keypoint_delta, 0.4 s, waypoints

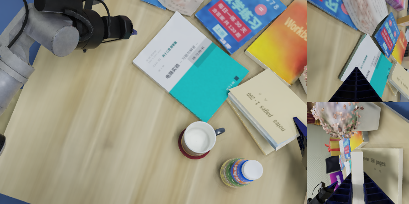R 353 917 156, -19 40 90, 22 91 -36, 20. L -50 907 391, 58 74 34, 80 -59 -8, 0. Camera 1010, 0 98 22, 100 0 0

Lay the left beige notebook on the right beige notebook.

R511529485495475510507525489 L500501499499501500499501500
